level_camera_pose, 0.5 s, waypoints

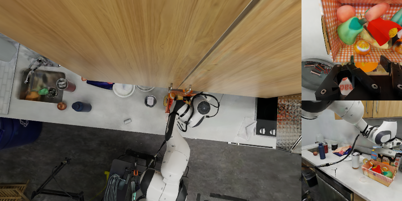R 274 1220 124, 3 97 24, -99 -1 14, 64. Camera 1357, -1 100 9, 100 1 0
R568805281503597524401499514064

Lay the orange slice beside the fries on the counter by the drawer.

R569826285501599510401499514064
